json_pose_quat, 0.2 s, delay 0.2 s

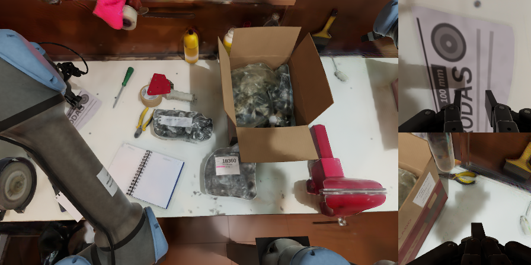R 678 -583 366, 48 22 -85, 42 -91 0, 0. L 631 519 57, 0 0 -100, -42 -91 0, 29. Camera 82 6 890, 44 -3 -90, -3 -100 2
{"right": {"position": [0.678, -0.583, 0.366], "rotation": [0.060, -0.939, -0.205, -0.269], "gripper": 0.000}, "left": {"position": [0.631, 0.519, 0.057], "rotation": [0.002, -0.976, 0.216, 0.000], "gripper": 0.029}}

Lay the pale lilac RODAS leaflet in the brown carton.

{"right": {"position": [0.678, -0.583, 0.367], "rotation": [0.060, -0.939, -0.205, -0.270]}, "left": {"position": [0.638, 0.544, 0.053], "rotation": [0.000, -0.981, 0.193, -0.001], "gripper": 0.028}}
